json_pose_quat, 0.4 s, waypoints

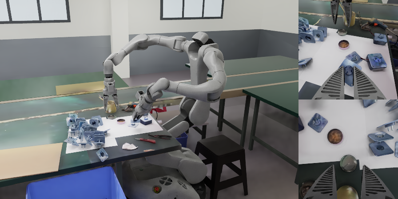R 588 -226 69, 1 15 -99, 100 -9 -1, 81. L 481 46 92, 15 -63 -76, -97 -23 0, 25. Camera 965 1620 827, -32 -88 -34, -94 35 0
{"right": {"position": [0.588, -0.226, 0.069], "rotation": [0.051, -0.737, -0.672, -0.052], "gripper": 0.081}, "left": {"position": [0.481, 0.046, 0.092], "rotation": [0.214, 0.736, -0.581, 0.273], "gripper": 0.025}}

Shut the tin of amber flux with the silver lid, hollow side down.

{"right": {"position": [0.590, -0.221, 0.049], "rotation": [0.052, -0.737, -0.672, -0.053], "gripper": 0.082}, "left": {"position": [0.478, 0.052, 0.062], "rotation": [0.214, 0.737, -0.580, 0.274], "gripper": 0.020}}
